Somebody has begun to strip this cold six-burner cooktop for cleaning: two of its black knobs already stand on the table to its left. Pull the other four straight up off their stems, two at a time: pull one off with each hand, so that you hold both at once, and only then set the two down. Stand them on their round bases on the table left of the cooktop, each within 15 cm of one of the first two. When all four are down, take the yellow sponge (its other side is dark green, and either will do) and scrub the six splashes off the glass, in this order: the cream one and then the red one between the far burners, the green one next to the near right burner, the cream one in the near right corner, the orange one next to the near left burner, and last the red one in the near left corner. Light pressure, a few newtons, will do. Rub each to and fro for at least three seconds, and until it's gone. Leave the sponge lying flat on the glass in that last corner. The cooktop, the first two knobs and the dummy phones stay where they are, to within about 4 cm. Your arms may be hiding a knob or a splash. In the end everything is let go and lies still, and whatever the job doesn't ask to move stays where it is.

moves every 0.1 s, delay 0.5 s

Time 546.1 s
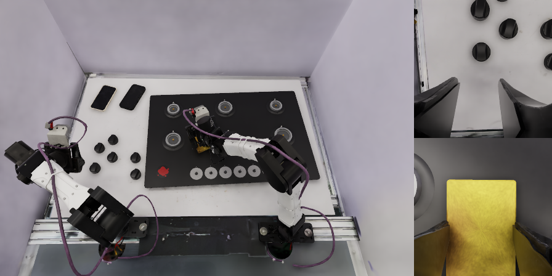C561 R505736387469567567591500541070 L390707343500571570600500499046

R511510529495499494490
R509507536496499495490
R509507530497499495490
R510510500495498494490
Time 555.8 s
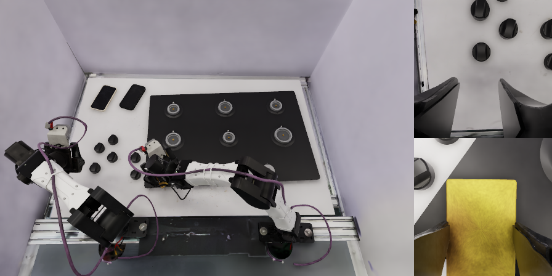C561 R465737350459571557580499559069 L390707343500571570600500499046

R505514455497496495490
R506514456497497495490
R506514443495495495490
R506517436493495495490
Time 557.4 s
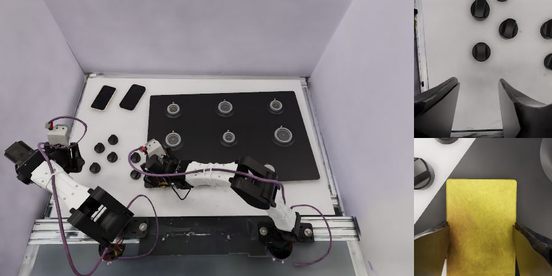C561 R465737349459571557580499559069 L390707343500571570600500499046

R505514455497496495490
R506513456497497496490
R506514443495495496490
R505516436493495496490
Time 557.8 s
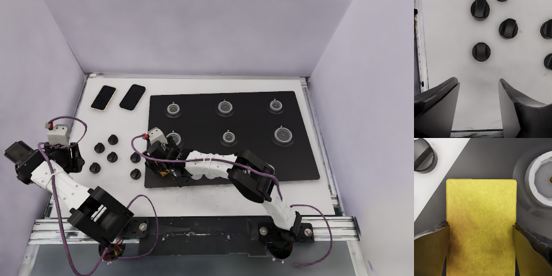C561 R465736361460570559582499557069 L390707343500571570600500499046

R506518430492494496490
R505518436492494495490
R511517462493496496490
R517516486494497496490
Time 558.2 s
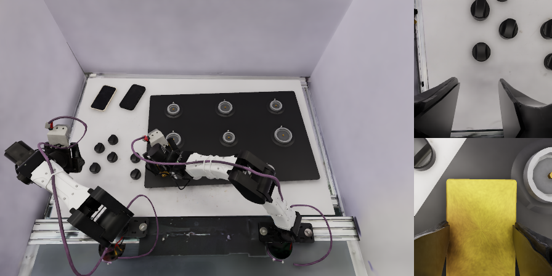C561 R466736360461569562583497556069 L390707343500571570600500499046

R521514500494499496490
R522512504495499496490
R522512507496499495490
R523511509498500495490
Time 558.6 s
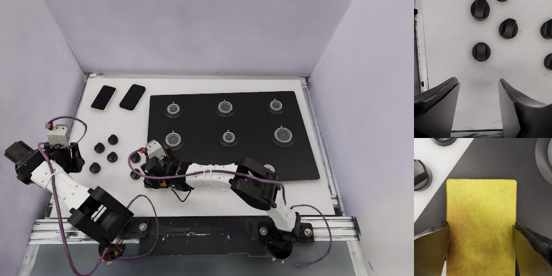C561 R465736349460569561581497558069 L390707343500571570600500499046

R519511510499501494490
R516511509499502494490
R511511507499502494490
R508511506499502494490
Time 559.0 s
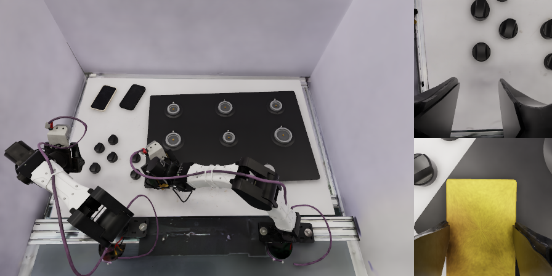C561 R465737347457570557580500560069 L390707343500571570600500499046

R504511506500501495490
R502511505500501495490
R503511503500501496490
R505511502500501496490
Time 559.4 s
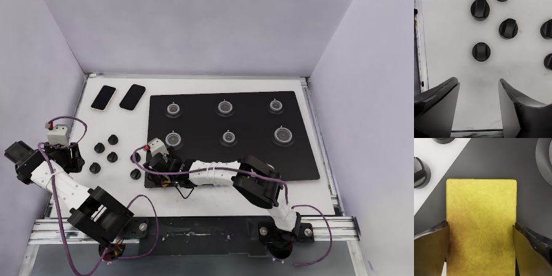C561 R466737350456570556580501561069 L390707343500571570600500499046

R506511500500501497490
R506511500500501497490
R506511500500501497490
R506511500500501497490
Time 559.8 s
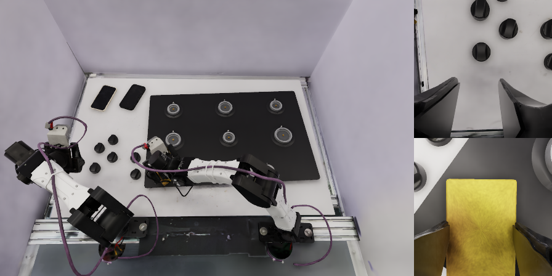C561 R466737351458571556580499560069 L390707343500571570600500499046

R506511500500501497490
R506511500500501497490
R502501498500501498490
R498491496500500500490
R499492496500500500518
R499493496500500500518
R498493496501500501517
R493489498502500504500
R490485500502500506500
R490485500502500506500
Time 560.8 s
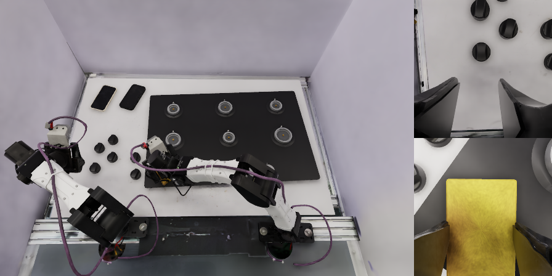C561 R466737352459572556580499560069 L390707343500571570600500499046

R490485499502500506500
R490476499502500506500
R490468499503500506500
R490456499503500506500
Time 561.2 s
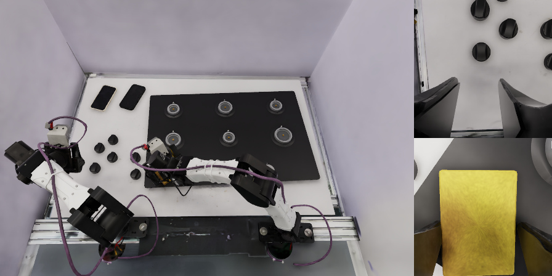C561 R468739351463575555580496560086 L390707343500571570600500499046

R489445500503500507500
R489431498504500509500
R489419496505500511500
R487424496505500513500
R492417489506500514500
R490429491506500515500
R496427484506500514500
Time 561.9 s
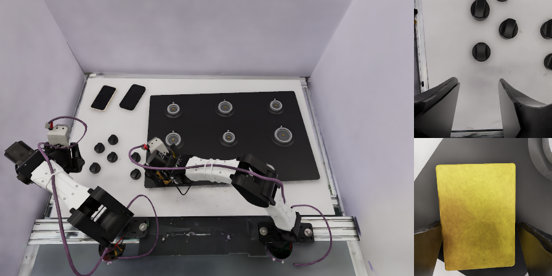C561 R470738350467578553580493560086 L390707343500571570600500499046

R494429483506501515500
R495431482506501514500
R492439487506501515500
R489448493505502515500
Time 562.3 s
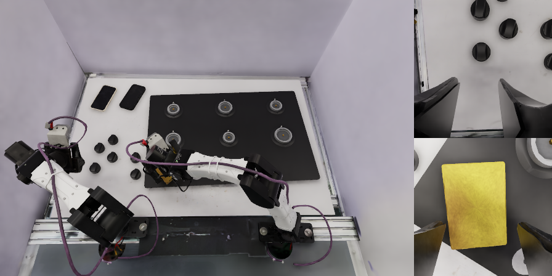C561 R472728349469579552579492560086 L390707343500571570600500499046

R486455497505503515500
R485457498505503515500
R483457499505503516500
R482456499506502516500
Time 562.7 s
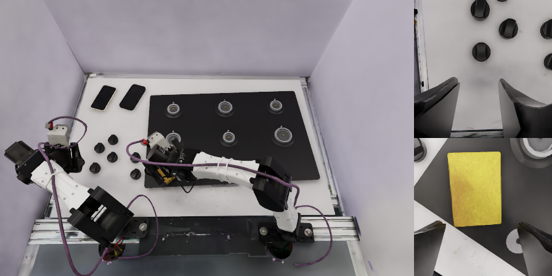C561 R475720345468579552578491562086 L390707343500571570600500499046

R482457500506502516500
R483462501505501514500
R487474503504501511500
R492490503502501506500
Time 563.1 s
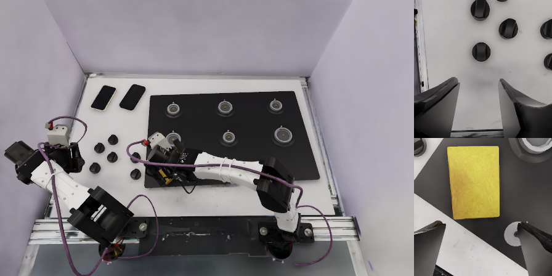C561 R477718344469580552578490562086 L390707343500571570600500499046

R497504502
R500510500
R502511499499499497500
R503511499499499497500
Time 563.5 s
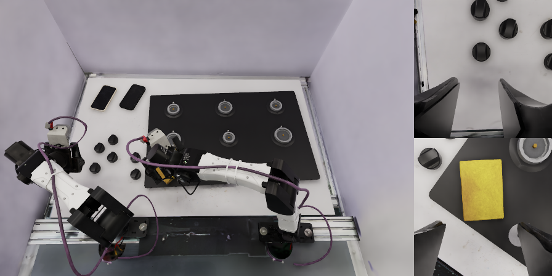C561 R474710343463575555580495560086 L390707343500571570600500499046

R503511499499499496500
R503511499499499497500
R503511499499499497500
R503511499499499497500
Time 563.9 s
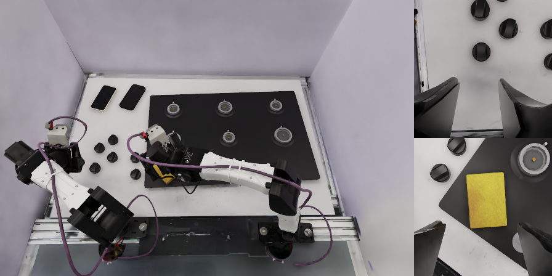C561 R472705344458570558581500559086 L390707343500571570600500499046

R502508499
R500505500
R500504500
R500503500
R499502499
R499501499
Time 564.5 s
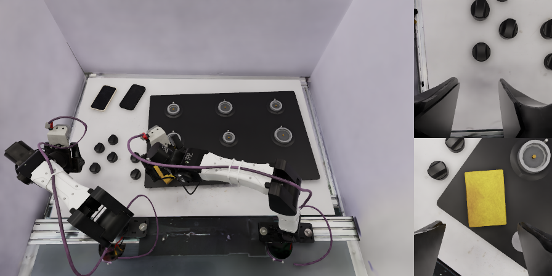C561 R472706344458570557581499559086 L390707343500571570600500499046

hold
hold
hold
hold
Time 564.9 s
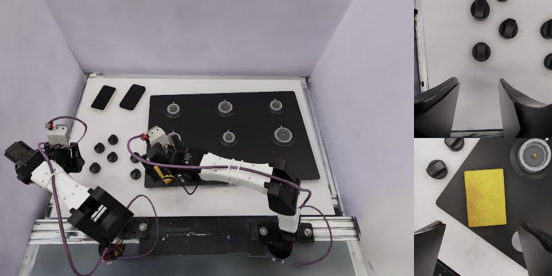C561 R472707344459571557581499559086 L390707343500571570600500499046

hold
hold
hold
hold
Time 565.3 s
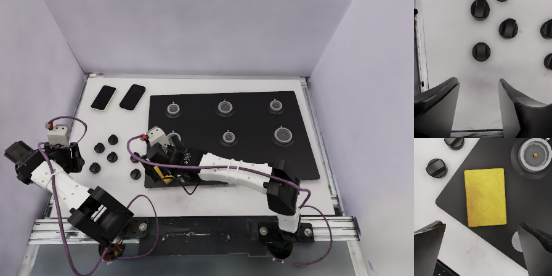C561 R472708344459571557580498560086 L390707343500571570600500499046

hold
hold
hold
hold
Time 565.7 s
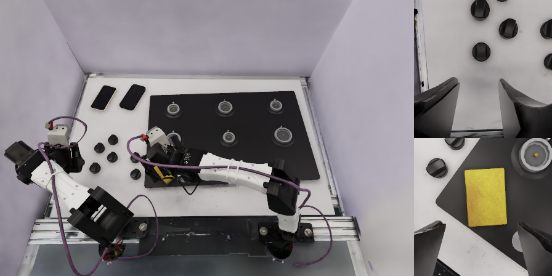C561 R472708344459571557580498560086 L390707343500571570600500499046

hold
hold
hold
hold
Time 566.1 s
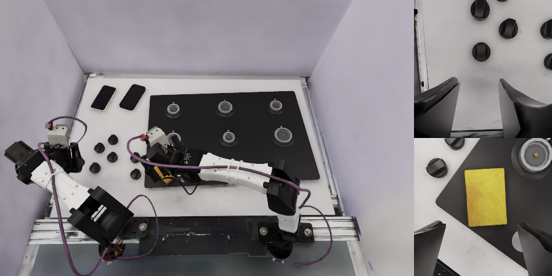C561 R472708344459571557580498560086 L390707343500571570600500499046

done
